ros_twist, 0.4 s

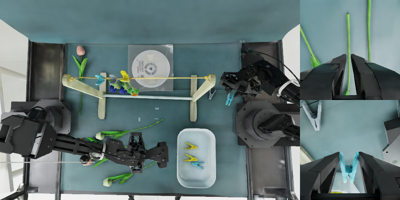R 125 -327 114, -25 8 -96, -34 -94 1, 22. L -110 59 92, 0 1 -100, -100 -3 0, 5. Camera 7 -20 975, 10 4 -99, 1 -100 -3

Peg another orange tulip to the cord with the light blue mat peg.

right_twist: {linear: {x: 0.000, y: 0.000, z: 0.000}, angular: {x: 0.00, y: 0.00, z: 0.00}}
right_gripper: {position: 0.019}
left_twist: {linear: {x: 0.001, y: 0.007, z: -0.117}, angular: {x: -0.01, y: 0.00, z: 0.01}}
left_gripper: {position: 0.021}
